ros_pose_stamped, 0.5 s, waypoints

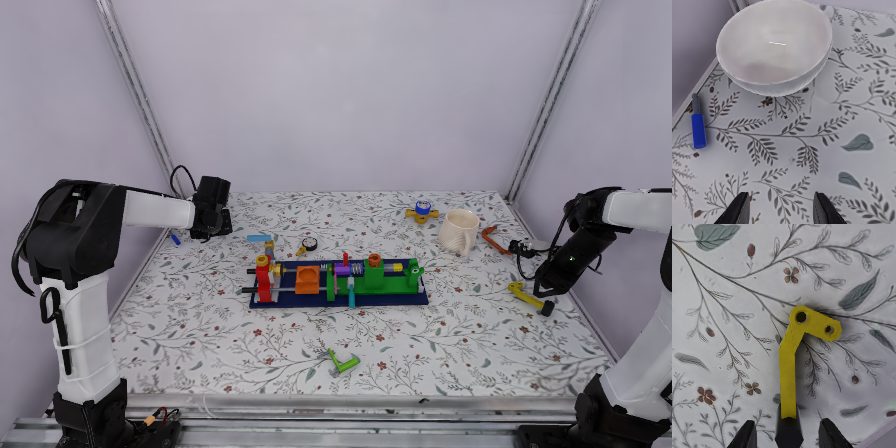R 304 -453 64, 7 14 -99, 66 -75 -6, 36. L 508 378 83, 66 37 -65, 38 -91 -13, 37. Camera -173 6 660, 77 2 -64, 1 -100 -2
right_pose: {position: {x: 0.3035, y: -0.4534, z: 0.0639}, orientation: {x: -0.933, y: -0.352, z: -0.057, w: 0.053}}
right_gripper: {position: 0.0357}
left_pose: {position: {x: 0.5076, y: 0.3777, z: 0.0829}, orientation: {x: -0.896, y: -0.154, z: -0.394, w: 0.138}}
left_gripper: {position: 0.0369}

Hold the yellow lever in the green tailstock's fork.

right_pose: {position: {x: 0.3048, y: -0.4533, z: 0.0650}, orientation: {x: -0.933, y: -0.352, z: -0.057, w: 0.053}}
right_gripper: {position: 0.0362}
left_pose: {position: {x: 0.5022, y: 0.4538, z: 0.0762}, orientation: {x: -0.823, y: -0.282, z: -0.465, w: 0.166}}
left_gripper: {position: 0.0370}
